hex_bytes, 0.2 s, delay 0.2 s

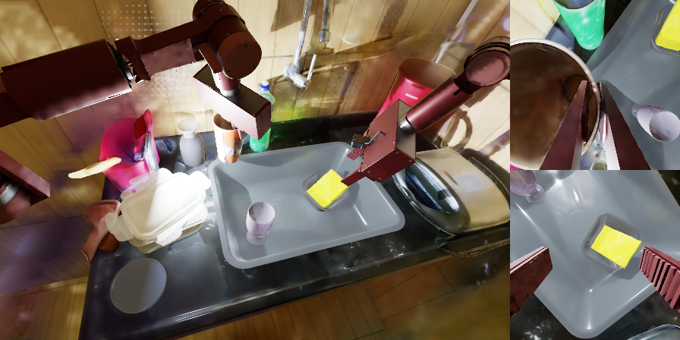R 262 423 392, -28 94 17, 38 -5 92, 80. L -8 393 464, 14 94 32, 77 10 -63, 6. Base. Head -8 49. Camera 529, 5 75 66, 100 -7 0

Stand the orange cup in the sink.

80080080080080080023D7229C79638607DD779FFF800800800800800
